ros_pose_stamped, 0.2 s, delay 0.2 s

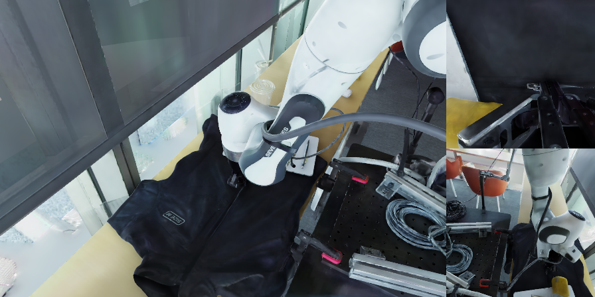R 576 15 30, 0 -20 -98, -2 98 -21, 9. Camera 298 551 747, 40 -60 -69, -83 -55 0
pose: {position: {x: 0.5758, y: 0.0152, z: 0.0295}, orientation: {x: -0.008, y: 0.995, z: -0.103, w: 0.000}}
gripper: {position: 0.0086}

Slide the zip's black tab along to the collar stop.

pose: {position: {x: 0.5717, y: 0.0584, z: 0.0337}, orientation: {x: -0.007, y: 0.994, z: -0.107, w: 0.001}}
gripper: {position: 0.0003}
